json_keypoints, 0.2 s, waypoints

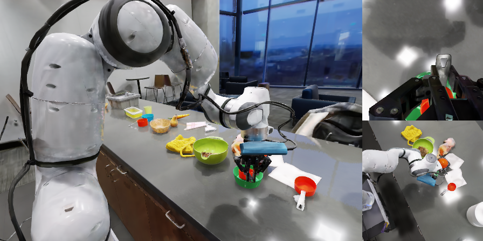R 544 -126 75, -5 -4 -100, -62 78 0, 20. Camera -22 -364 526, 64 69 -33, 72 -70 -7
{"arm": {"points": [550.1, -121.5, 194.3, 556.4, -141.6, 74.5, 531.4, -110.1, 74.6]}}

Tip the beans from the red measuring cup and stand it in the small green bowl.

{"arm": {"points": [556.9, -122.6, 181.0, 559.8, -136.6, 61.2, 544.7, -117.4, 61.1]}}
